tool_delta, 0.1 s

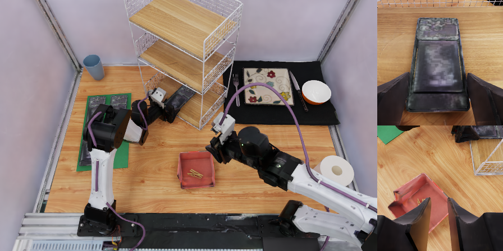R 53 763 376, -71 40 58, 63 0 78, 23. L -96 938 658, 64 15 76, 77 -1 -64, 75. Camera 971, -2 86 51, 100 2 0

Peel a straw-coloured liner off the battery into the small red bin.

R500500500500500500501 L520502493500500500460
